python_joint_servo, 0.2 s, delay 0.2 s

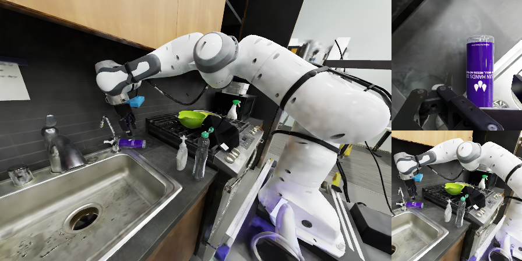R joints 4 62 23 -54 -32 101 -21, 720 154 69, -12 -24 -96, -75 66 -7, 76. Camera 73 444 382, 55 -74 -38, -77 -63 13
arm.servo_j([0.064, 1.087, 0.408, -0.947, -0.554, 1.761, -0.372])
arm.gripper.move(0.076)

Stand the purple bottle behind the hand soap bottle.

arm.servo_j([0.082, 1.137, 0.404, -0.871, -0.529, 1.732, -0.420])
